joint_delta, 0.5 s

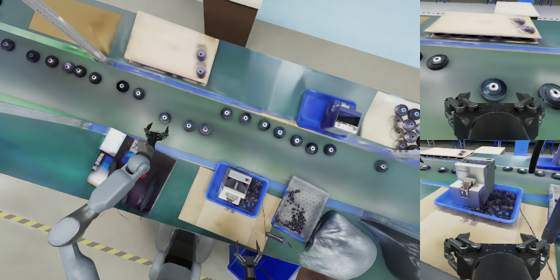R joints -117 72 69 135 25 -29 -31, 301 -326 97, 78 23 -58, 27 -96 -1, 103. L joints -19 -45 73 -67 -109 12 -27, 771 352 63, 76 8 -64, 10 -99 0, 96. Camera 725 27 1082, 5 1 -100, 30 -95 0

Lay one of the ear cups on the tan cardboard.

L516467500562508499534501
